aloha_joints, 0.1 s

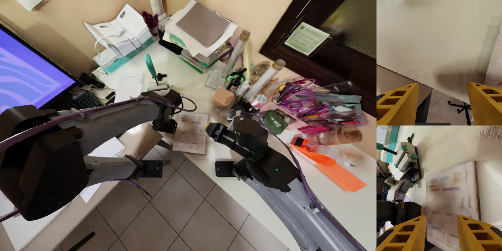R joints 30 25 18 -31 -8 55, 177 -100 119, 60 51 -61, -10 -71 -69, 32. L joints -33 92 49 -53 -3 -23, 192 117 29, -6 10 -99, -17 -98 -8, 55. Camera 51 -2 561, 29 0 -96, 0 -100 0
[-0.571, 1.605, 0.857, -0.931, -0.046, -0.401, 0.60, 0.526, 0.444, 0.319, -0.543, -0.141, 0.962, 0.34]

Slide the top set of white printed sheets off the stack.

[-0.578, 1.607, 0.901, -0.878, -0.014, -0.412, 0.59, 0.526, 0.444, 0.319, -0.543, -0.141, 0.962, 0.33]
